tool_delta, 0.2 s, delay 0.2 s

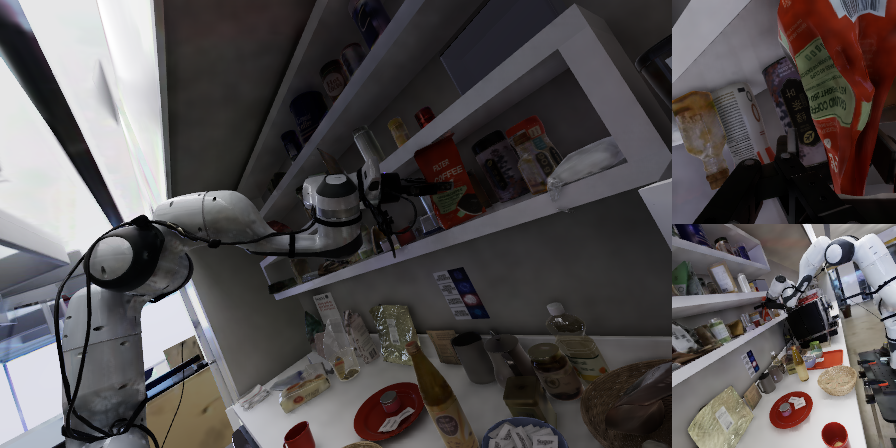R 315 -40 656, 93 37 -2, 16 -36 92, 54. Camera 557, 5 -10 99, 90 43 0

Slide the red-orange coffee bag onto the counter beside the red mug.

R495505509498499497501
